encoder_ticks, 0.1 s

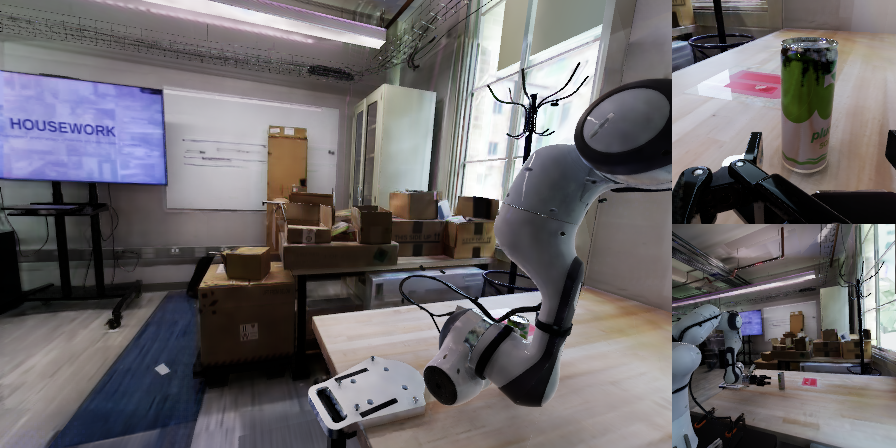R joints 4 48 9 -120 -100 94 -17, 555 -121 84, 35 -93 -13, -93 -36 1, 87. Camera 68 525 488, 94 -31 -15, -31 -95 4
2095,2589,2153,688,906,3113,1856,87

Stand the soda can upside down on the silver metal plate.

2090,2591,2147,692,898,3122,1855,87
